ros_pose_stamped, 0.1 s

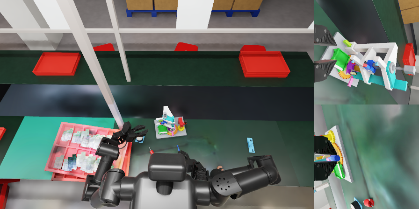R 275 -114 111, 72 34 -61, -18 94 30, 12. L 422 138 172, 54 -65 -54, -77 -64 0, 28. Camera -89 12 1319, 53 3 -85, 3 -100 -2
right_pose: {position: {x: 0.2753, y: -0.1136, z: 0.1110}, orientation: {x: -0.021, y: 0.896, z: 0.178, w: 0.406}}
right_gripper: {position: 0.0120}
left_pose: {position: {x: 0.4218, y: 0.1384, z: 0.1723}, orientation: {x: 0.794, y: -0.371, z: 0.435, w: 0.205}}
left_gripper: {position: 0.0282}

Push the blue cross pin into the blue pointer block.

right_pose: {position: {x: 0.3027, y: -0.0935, z: 0.1297}, orientation: {x: -0.002, y: 0.886, z: 0.221, w: 0.408}}
right_gripper: {position: 0.0000}
left_pose: {position: {x: 0.4218, y: 0.1384, z: 0.1722}, orientation: {x: 0.794, y: -0.371, z: 0.435, w: 0.205}}
left_gripper: {position: 0.0286}
